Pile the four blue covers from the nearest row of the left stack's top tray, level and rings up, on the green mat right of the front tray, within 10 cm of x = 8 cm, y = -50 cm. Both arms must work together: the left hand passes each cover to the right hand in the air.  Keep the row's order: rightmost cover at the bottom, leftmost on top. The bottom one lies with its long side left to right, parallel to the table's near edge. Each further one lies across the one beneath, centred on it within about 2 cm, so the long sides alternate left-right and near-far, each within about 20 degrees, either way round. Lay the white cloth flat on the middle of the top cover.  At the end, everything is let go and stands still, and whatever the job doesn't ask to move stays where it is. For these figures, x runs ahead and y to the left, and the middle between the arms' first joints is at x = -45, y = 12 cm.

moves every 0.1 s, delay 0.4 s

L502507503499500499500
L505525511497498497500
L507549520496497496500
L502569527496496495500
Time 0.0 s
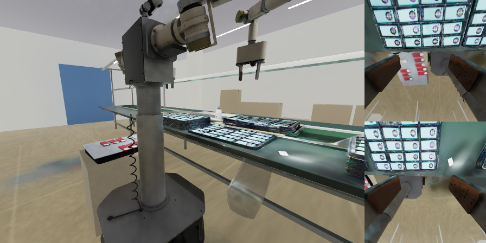C511 R594477454499600502565502424084 L472480594497600499562501422085

L493583532497496495500
L481589534499497497500
L471587532501498498500
L465576527502499499500
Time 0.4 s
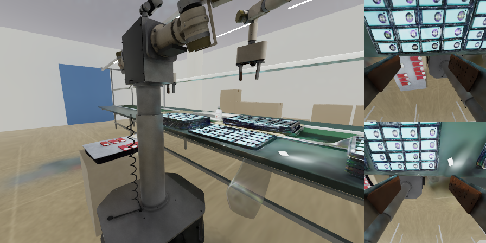C511 R594477454499600502565502424084 L476500601504600495563493423085

L464559520502499501500
L474536511
L488513506
L496501504
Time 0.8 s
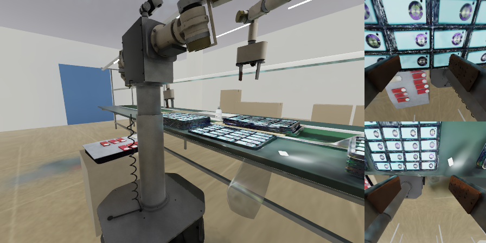C511 R594477454499600502565502424084 L467536613509599496563491423085

L498499503
L498499503
L498499503
L499499503
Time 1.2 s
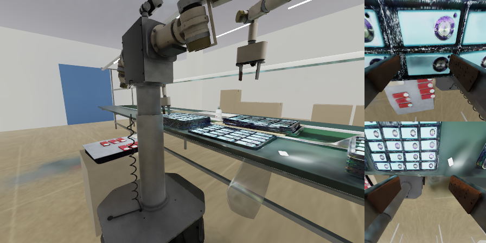C511 R594477454499600502565502424084 L461546616508600496563492423085

L499499502
hold
hold
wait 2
L497503496499500500500
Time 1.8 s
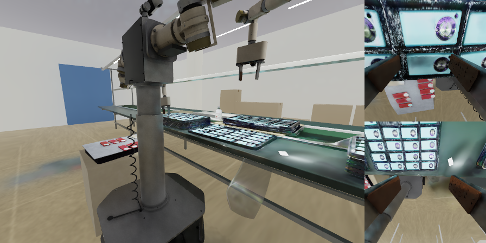C511 R594477454499600502565502424084 L460546616508600496564492423085

L492509488497500501500
L491510488497500501500
L495505494
hold
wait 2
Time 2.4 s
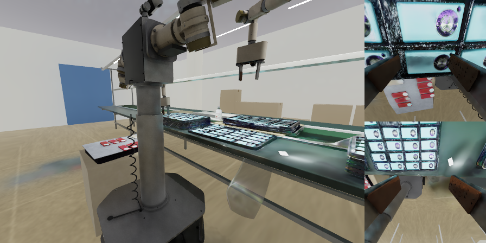C511 R594477454499600502565502424084 L458548613508600494564490424085

hold
L498505498
L496510496499501500500
L495509495
L495506496499500501500
L500503496499499500500
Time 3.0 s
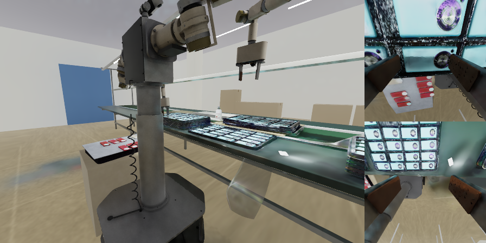C511 R594477454499600502565502424084 L458549613508599493564490424085

L505500494499498498500
L503499496
L501500499
L501496500500498500500
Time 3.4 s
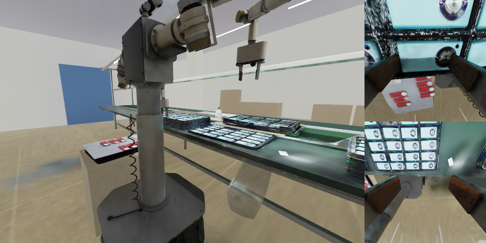C511 R594477454499600502565502424084 L456552611507599492564489424085

L501492500500497499500
L502490499500496498500
L502488499501495498500
L502487498501493498500
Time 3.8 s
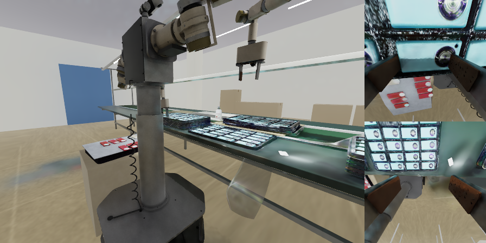C511 R594477454499600502565502424084 L457551610509599492566488426085

L501488497500492499500
L500489496499491499500
L500490496499489499500
L498493496499490500500
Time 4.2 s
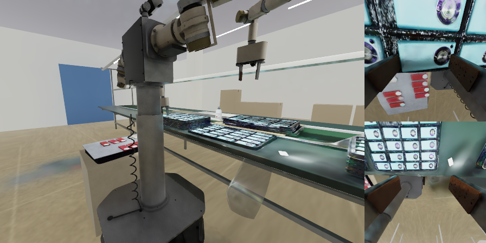C511 R594477454499600502565502424084 L457547609512599493571487431085

L497497496499491500500
L496500497499491500500
L495502498498491501500
L496505499498494500500
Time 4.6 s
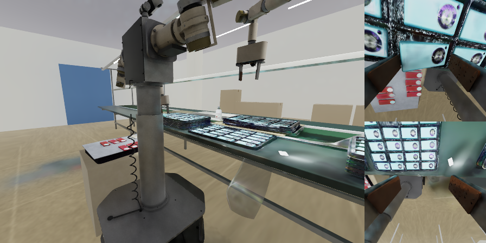C511 R594477454499600502565502424084 L457543608513599494580485443085

L497508500499497498500
L496508500499498498500
L496507500499498498500
L498504500
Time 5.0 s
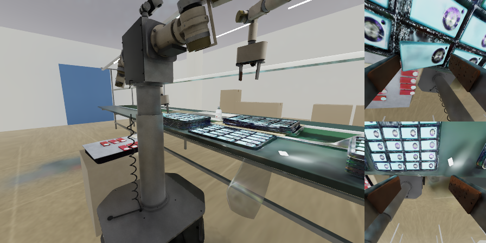C511 R594477454499600502565502424084 L456543607515599493587484453085

L497502502
L497502504
L497502504
L498501504
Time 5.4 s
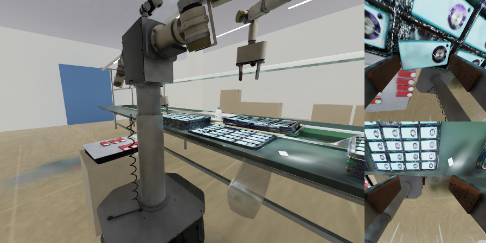C511 R594477454499600502565502424084 L455546607518598493587481455085

L498501504
L499501502
L499494501
L499488501
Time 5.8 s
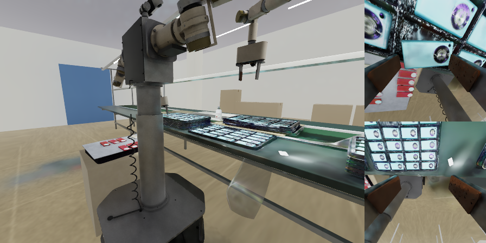C511 R594477454499600502565502424084 L455546608518598492587481455085

L500489502
L500495501
hold
hold
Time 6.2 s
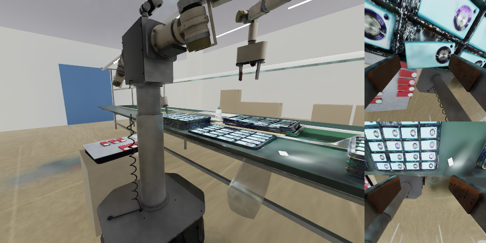C511 R594477454499600502565502424084 L454545609518598492587481455085

hold
L501501499500500501500
L503503496500502504500
L505506492500504508500
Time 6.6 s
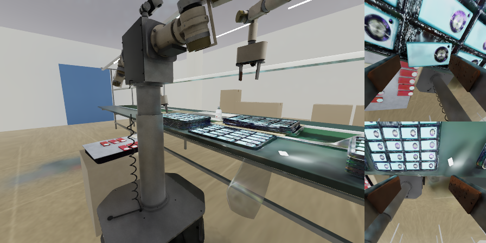C511 R594477454499600502565502424084 L454543609518598492587480455085

L509508490501506511500
L513507487502508514500
L516504485503509515500
L521501483505510516500
L522496483508511518500
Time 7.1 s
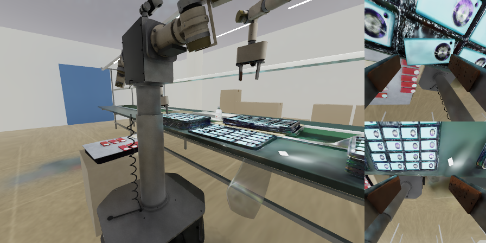C511 R594477454499600502565502424084 L455546606506600492587491451085

L526489482510511518500
L529482481512510516500
L531476480515510515500
L532471479516510514500
